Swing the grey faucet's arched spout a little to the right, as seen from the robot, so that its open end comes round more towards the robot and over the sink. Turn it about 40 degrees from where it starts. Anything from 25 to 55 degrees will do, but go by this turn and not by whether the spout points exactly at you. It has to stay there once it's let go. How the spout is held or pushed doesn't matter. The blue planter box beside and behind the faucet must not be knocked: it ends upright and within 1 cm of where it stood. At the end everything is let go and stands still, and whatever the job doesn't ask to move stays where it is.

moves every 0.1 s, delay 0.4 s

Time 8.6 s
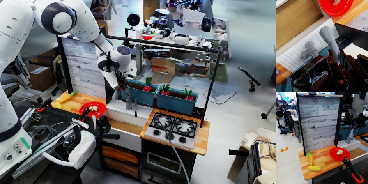C536 R470686518484591538441460570022e422547433

R499500500499495501490
R499500500498496501490
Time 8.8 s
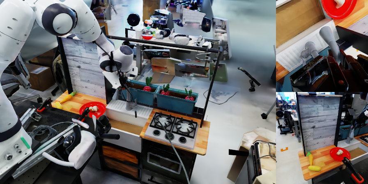C536 R470686517482591537435461565022e423547433

R499500500498496501490
R499499501499497501540
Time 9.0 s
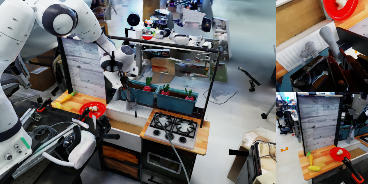C536 R470686517481591536434461564022e423548432

R499499501499498501540
R499497501499499501540
